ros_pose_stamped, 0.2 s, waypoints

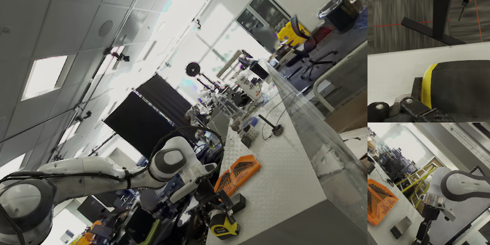R 455 125 34, -46 -19 -87, -39 92 0, 85. Camera 236 -531 408, 54 84 -7, 52 -40 -75
pose: {position: {x: 0.4552, y: 0.1253, z: 0.0338}, orientation: {x: 0.190, y: -0.947, z: 0.051, w: 0.252}}
gripper: {position: 0.0855}

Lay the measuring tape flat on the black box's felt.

gripper: {position: 0.0450}
